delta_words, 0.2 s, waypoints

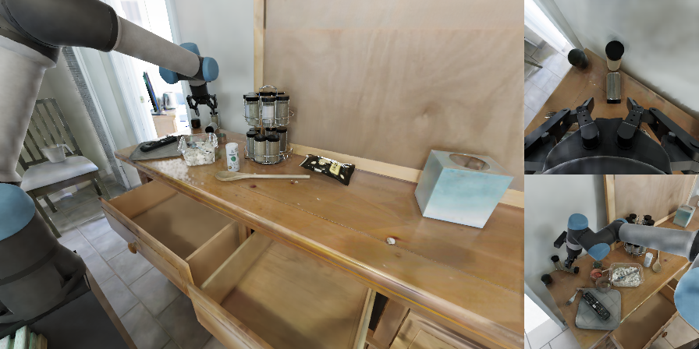R -284 229 1065, 1 94 33, 100 -1 -2, 66. Camera 337, -1 48 88, 100 2 0

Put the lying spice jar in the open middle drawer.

R right 4 down 16 away 9 cw 1 tipleft 1 close 1
